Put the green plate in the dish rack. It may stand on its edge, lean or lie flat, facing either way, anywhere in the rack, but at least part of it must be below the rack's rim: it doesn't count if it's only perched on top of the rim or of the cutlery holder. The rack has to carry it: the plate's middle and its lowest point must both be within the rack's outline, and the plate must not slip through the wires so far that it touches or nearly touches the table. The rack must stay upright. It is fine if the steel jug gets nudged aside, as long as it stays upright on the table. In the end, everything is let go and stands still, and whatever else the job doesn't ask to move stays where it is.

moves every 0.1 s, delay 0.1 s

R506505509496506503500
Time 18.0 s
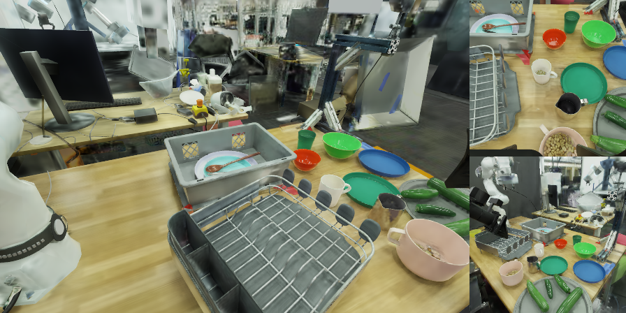C533 R610568333470568567591500541074

R512509518493511506500
R520519532487520510491
R523529540483525513491
R523537542480528516487
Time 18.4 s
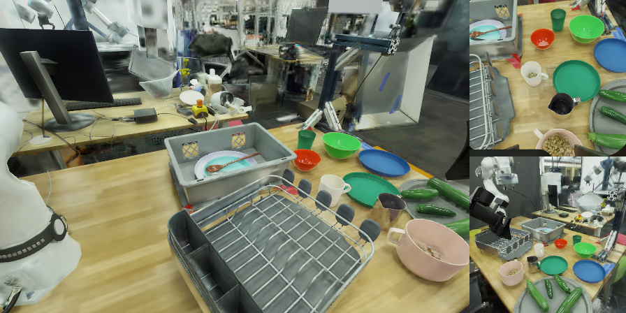C533 R617571342477571567597510524061

R522540540479529518494
R520540539479530520485
R518539539480530520495
R516543537480531520485
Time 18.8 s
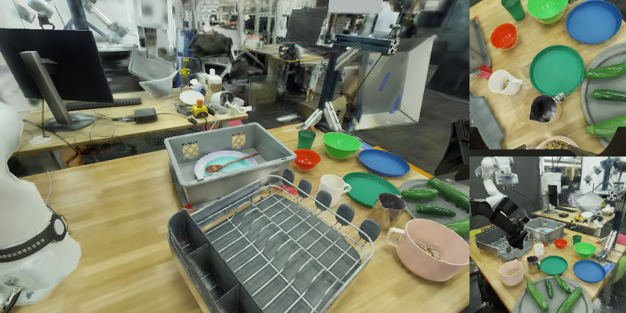C533 R627583355484580558595528489039

R515546535480531520500
R513550532479532520488
R512552531478532520500
R508552528479531519493
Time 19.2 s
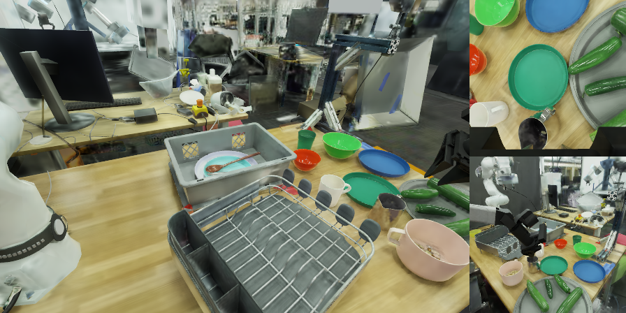C533 R634596367486586548580539454025

R504552523479530518500
R499547514481526516500
R496543509482523514500
R494534504485518511500
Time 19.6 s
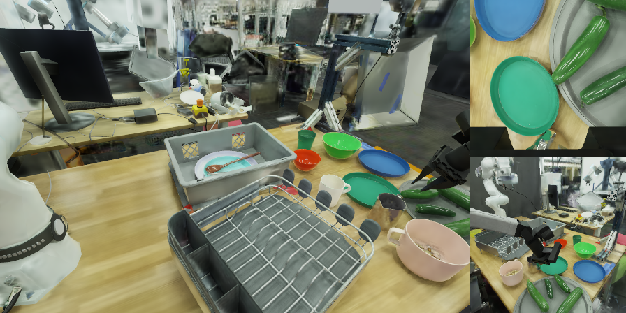C533 R636610375484591539558541429026

R494528502488515509500
R495520498491510506500
R497515496493506504500
R498513496494503503500
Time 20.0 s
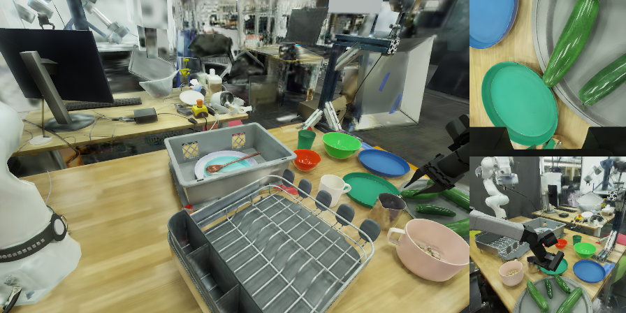C533 R635614377482592536548540422026

R499513495494502502500
R499514495494501502500
R499515494494501502500
R500514493494501501500
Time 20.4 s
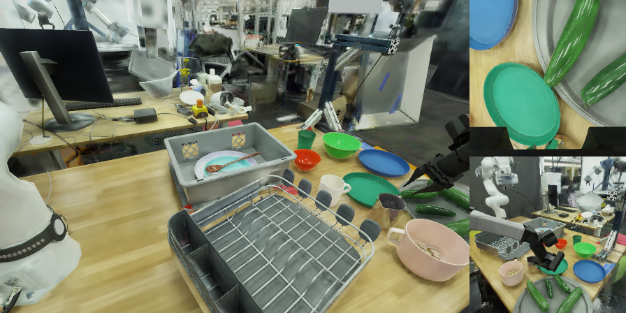C533 R634615377481592535546540420026

R500509494496501501500
R501503496
hold
hold
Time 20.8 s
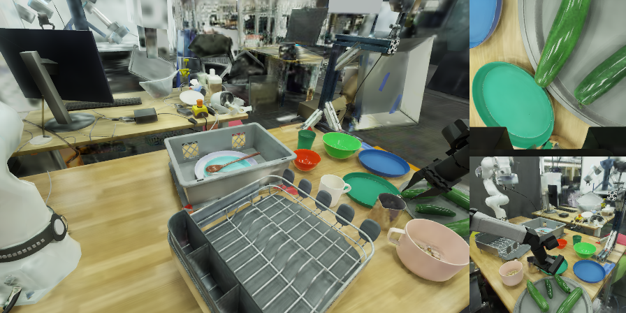C533 R635617376481593532544537419026

hold
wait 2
R497509501
R494517503
R492524506
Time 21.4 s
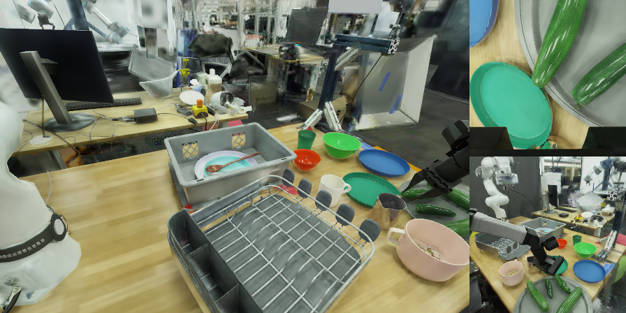C533 R635618375481593531544537418026

R491529508
R491525507
R491522507
R492517508
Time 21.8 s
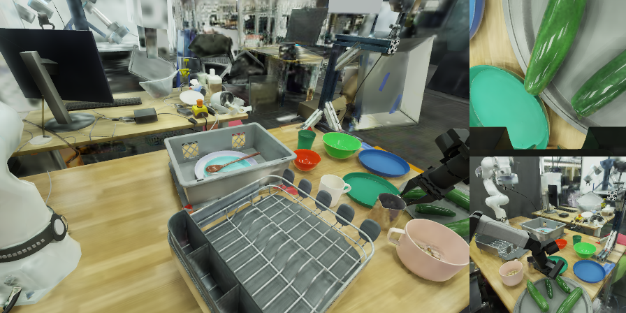C533 R633625376480593530544536418026

R494515508
R494516507
R495515506
R495516505
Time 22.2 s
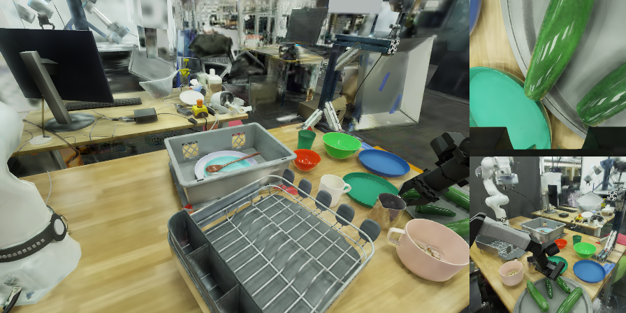C533 R632628378480593532543537418026

R495513504
R495512504
R495511505
R496511505501499498491
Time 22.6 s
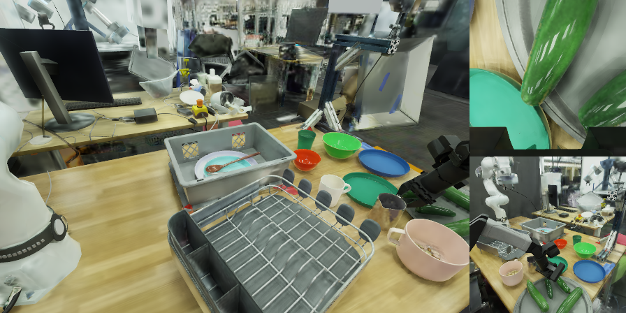C533 R632630378480593532543537418026

R496511504500499498491
R497508504501499498495
R498505505501499498505
R498503505
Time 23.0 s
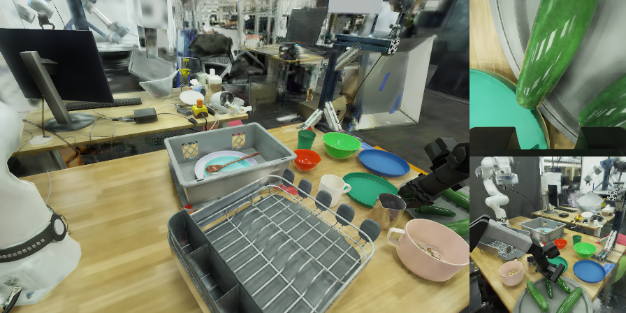C533 R631632378480593531544537418018

R498504505
R498503505
R498503505
R499501505
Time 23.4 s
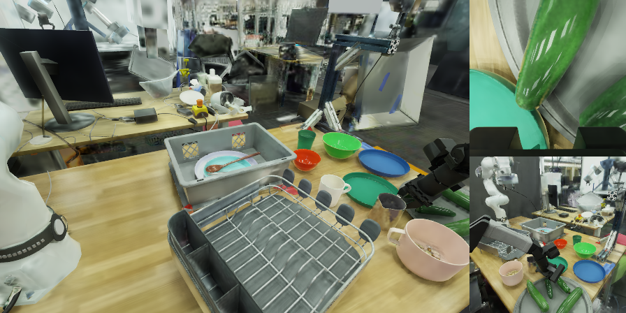C533 R631633378480593530544536418017

R500499505
R500499503
hold
hold
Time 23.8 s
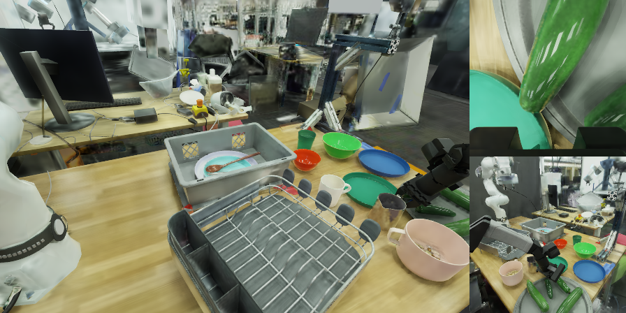C533 R631633379481593532545537418017

hold
R500499500500500500483
R500499500500500500483
R500499500500500500495
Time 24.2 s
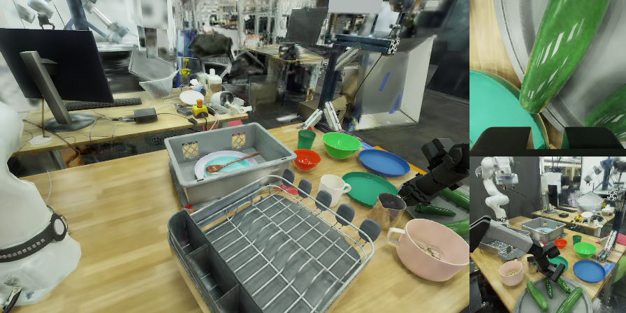C533 R631633379481593532545537418002

hold
hold
hold
R499491505
R498484509
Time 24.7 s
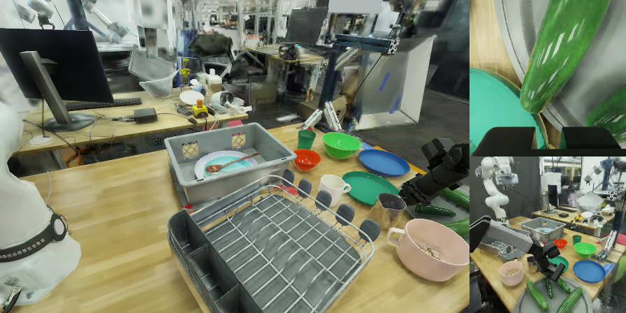C533 R631633380481593532545537418002

R498470511
R497460508
R497454500
R497450494497500501498
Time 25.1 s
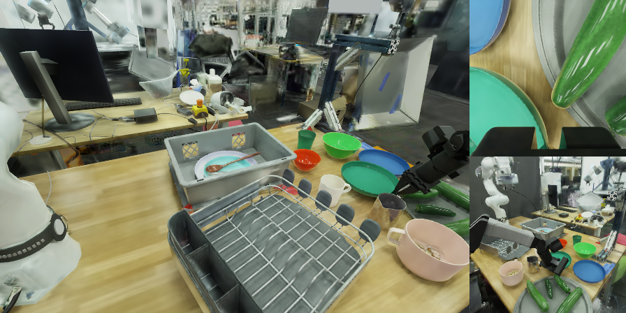C533 R631622386482592535545539420002

R496441487496500501498
R495430484497501501498
R492425481
R489423479
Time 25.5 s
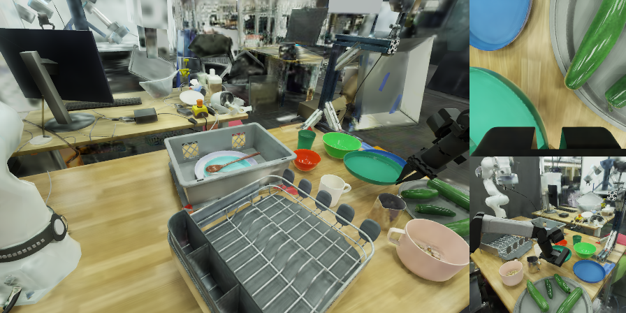C533 R629609385481593531545536419002

R488436477
R489450477
R493468481
R498479486
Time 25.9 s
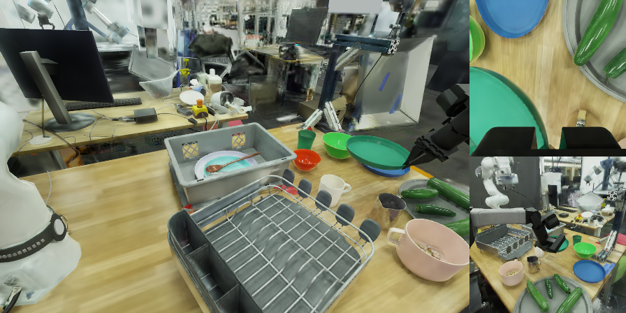C533 R625595381481593532546537419002

R501484491
R502483495
R501483496
R501483496
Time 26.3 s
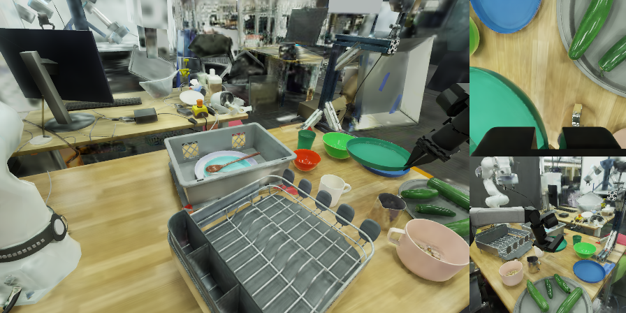C533 R625596380481594529545535418002

R501483497
R501486497
R501494498
R501502499
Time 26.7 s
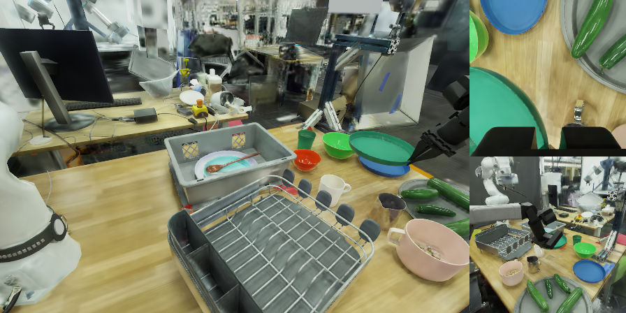C533 R625589379481592534544539419002

R500508499
R500508499
R500508499
R500507499
R500507500
R500505500
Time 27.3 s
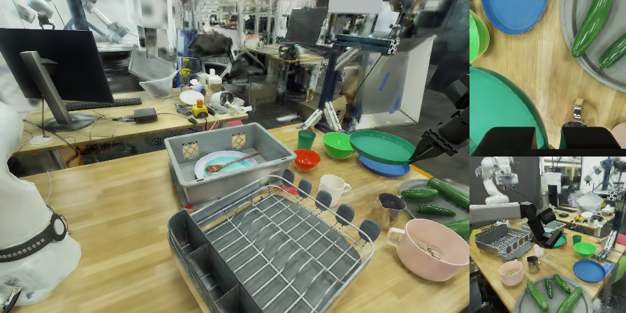C533 R625590379481593533544538419002

R500505501
R500505501
R499505501
R491502494
R482498487499499500498
R468494475499497499498
R455481468502494499498
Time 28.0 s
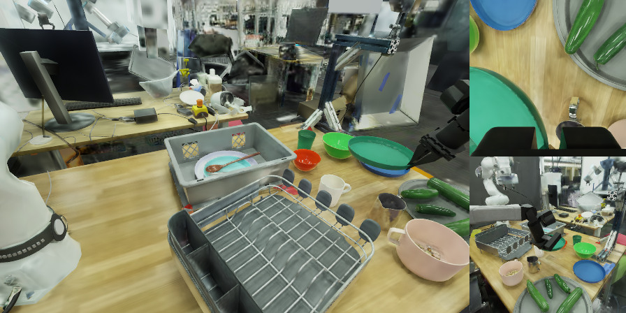C533 R622595375481595526545532416002

R446469463506492500498
R443462463509492501498
R444465464509492502498
R446473465508493501498
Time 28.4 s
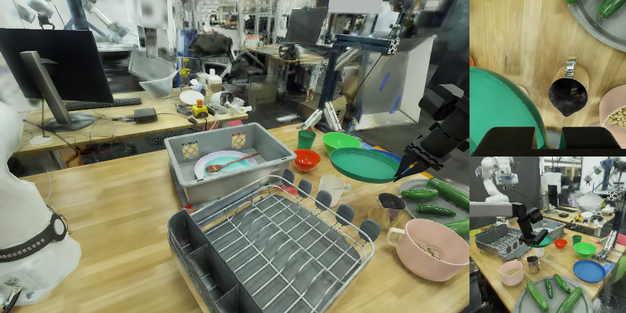C533 R605592362480595522554530421002

R446480464507493501498
R446484463506493501498
R446484462506492501498
R445482463506492502498
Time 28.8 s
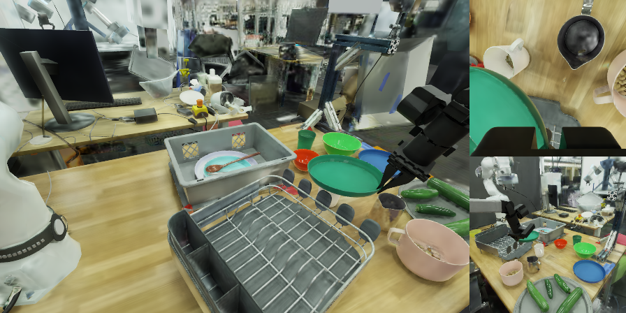C533 R583591347478596519564529429002

R445483464506493503498
R446485463506494503498
R446489463507494501498
R446493463508495499498
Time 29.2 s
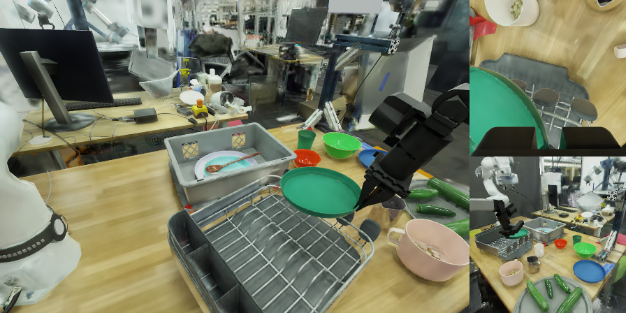C533 R565591333477596517573529438002

R446500465511497496498
R446507469513499494498
R452517479513502493498
R458524485513504492498
